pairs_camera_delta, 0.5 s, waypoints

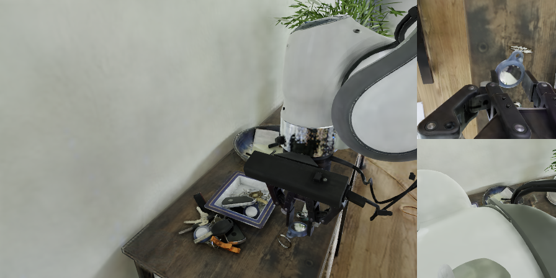R 170 159 483, 8 89 45, -77 -23 59, 35. Camera 427, -8 -89 -45

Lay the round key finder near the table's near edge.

position x=-4 y=+27 z=+15 rotation rx=-0.7 ry=+0.4 rz=-0.8 grip=-34
